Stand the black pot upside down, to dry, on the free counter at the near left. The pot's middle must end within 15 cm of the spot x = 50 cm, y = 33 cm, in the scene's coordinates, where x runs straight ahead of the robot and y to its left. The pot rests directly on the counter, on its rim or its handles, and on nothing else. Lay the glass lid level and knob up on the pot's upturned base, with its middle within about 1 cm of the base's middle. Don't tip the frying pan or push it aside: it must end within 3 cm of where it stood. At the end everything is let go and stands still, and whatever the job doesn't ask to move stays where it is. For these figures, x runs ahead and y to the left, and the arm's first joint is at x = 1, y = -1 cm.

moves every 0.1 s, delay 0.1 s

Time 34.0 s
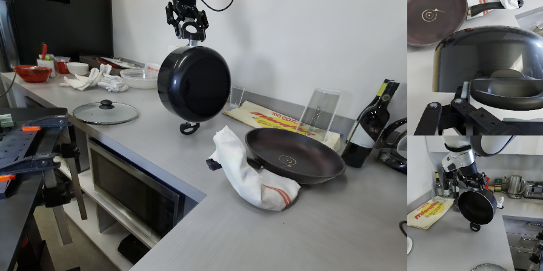C526 R493505433533583454418500442084e406407371

R475508540495501497490
R475510541496501498490
R481510532496501498490
R480514533
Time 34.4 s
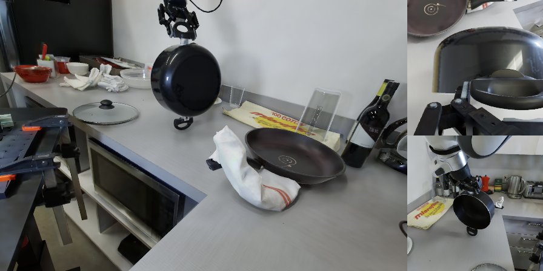C526 R485505444535580451418500443084e406410378

R479518534498500500490
R478520535
R475526539
R472531541500500502490
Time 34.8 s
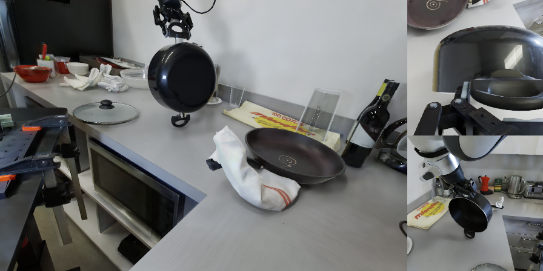C526 R480506452536579450418501442084e406414383

R470536543
R477534534
R478539533501501503490
R478544533502502503490
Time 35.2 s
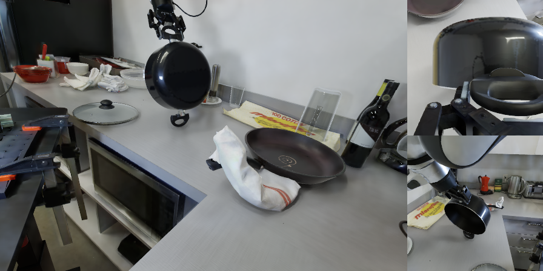C526 R473509462537578450419501441084e406418389

R476550536502502504490
R480548530502502504490
R481555527501502504490
R482561525501502505490
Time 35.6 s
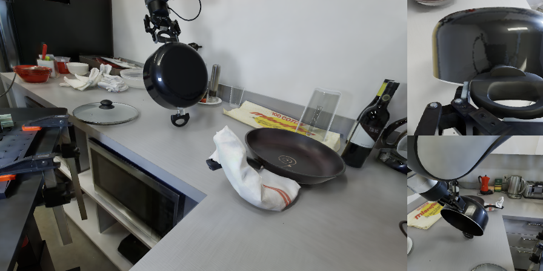C526 R468513471538579452419502441084e405423395

R480567524501502505490
R483560518500502505490
R484563517501502505490
R485563516502502505490
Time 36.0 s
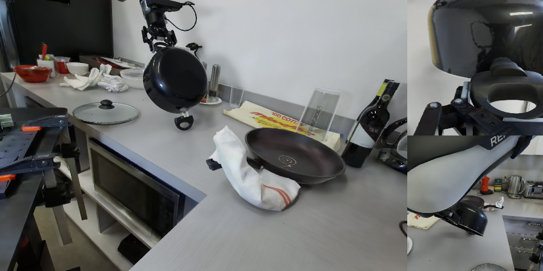C526 R464524476537579451419502441084e406430400

R485565517503502505490
R487555514502501504490
R488556512502501504490
R489558510502501504490
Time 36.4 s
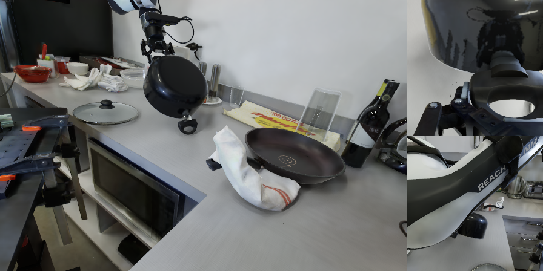C526 R462536480536580452419501442084e407437405

R490562509502501504490
R492553507502501503490
R493555505502501503490
R495556504502501502490
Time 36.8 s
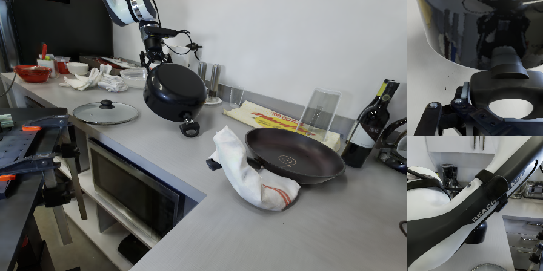C526 R460548481534581452419500442084e408444408

R495560504502501502490
R496551503
R495554503
R495553503
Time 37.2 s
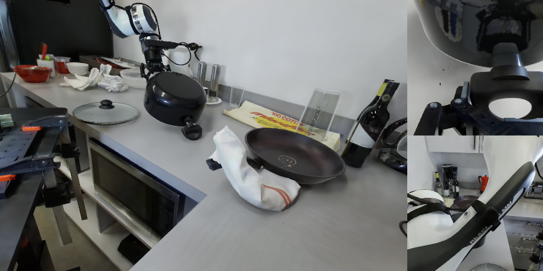C526 R460560482533582453418500442084e409451410

R495553503
R496548503
R496544503
R496538503
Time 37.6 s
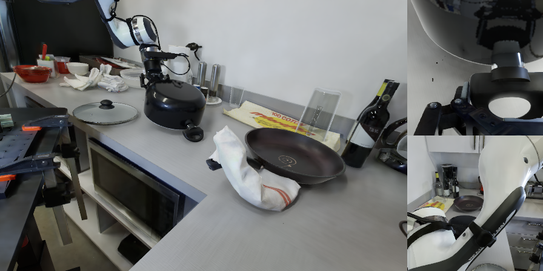C526 R460571481533582452418500443084e409457412

R496534503
R496530503
R496527502
R497525502
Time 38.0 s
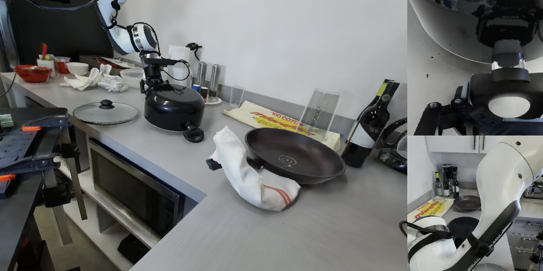C526 R460577482533582453418500443084e409462413

R496524502
R496524502
R496525501
R496522501
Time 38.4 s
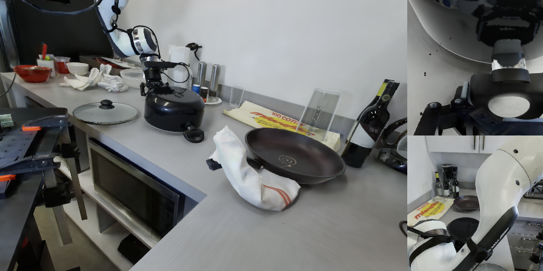C526 R460580482533582452418500443084e409465413

R496520501
R496517501
R496515501
R496514501
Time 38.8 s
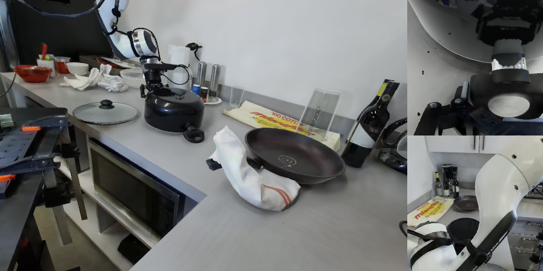C526 R460582482533582452418500443084e409467414

R496513501
R496512501
R496509501
R497505501
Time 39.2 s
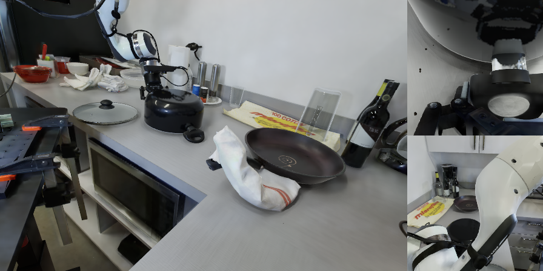C526 R460585482533582453418500443084e409468414

R498501501
R498498501
R498498501
R498498500
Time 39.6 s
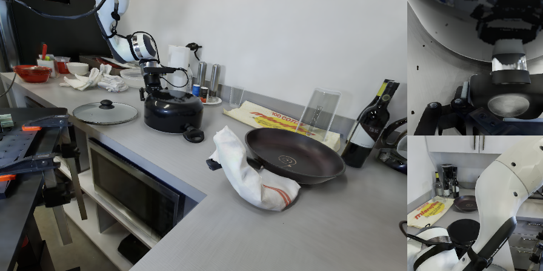C526 R459586482533582454418500443084e409468414

R498499499
R499499499
R499499498
R499499498
R499499498
R499499498
R499499498500500501514
R499499498
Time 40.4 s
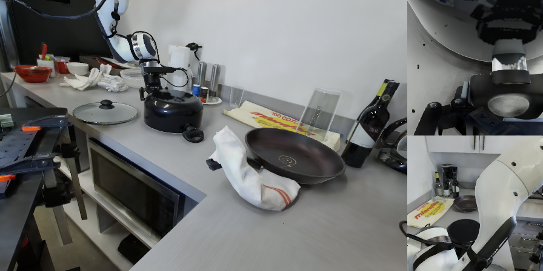C526 R459586483532583454418500443084e409468414

R499499498
R499499498
R499500498
R499501497
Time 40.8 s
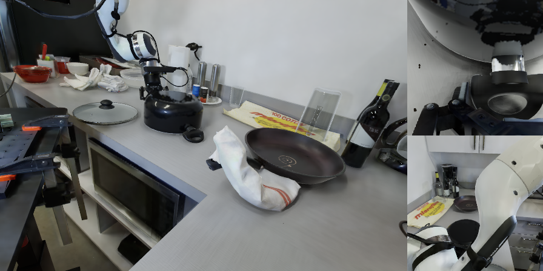C526 R459585483532583454418500443088e409468414

R499501497
R499501496
R500501497
R500501497
R499497501
R497494504
